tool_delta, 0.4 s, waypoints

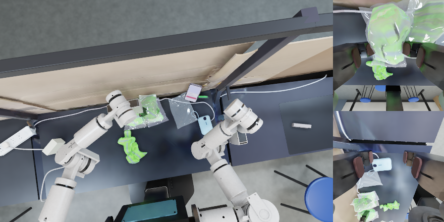R 324 1319 2, -2 100 -2, 14 -2 -99, 101. L -189 1363 73, 3 99 -12, 98 -1 17, 52. Camera 1446, 0 100 8, 100 0 0

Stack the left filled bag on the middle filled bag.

R501498499500500500500 L501503511500500500532
